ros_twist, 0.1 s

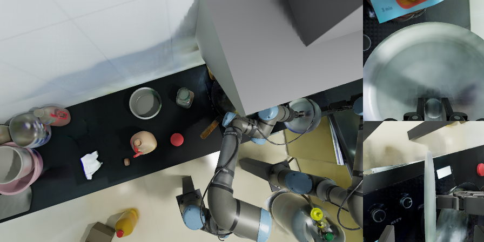R 338 -480 344, 3 63 -78, 22 75 62, 88. L 348 -392 271, -22 -77 -60, -16 -57 80, 22. Camera 415 233 1330, 9 -3 -100, -30 -95 0

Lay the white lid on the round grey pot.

right_twist: {linear: {x: 0.004, y: -0.010, z: 0.012}, angular: {x: 0.00, y: 0.00, z: 0.00}}
right_gripper: {position: 0.088}
left_twist: {linear: {x: 0.002, y: 0.005, z: 0.010}, angular: {x: 0.00, y: 0.00, z: 0.00}}
left_gripper: {position: 0.000}
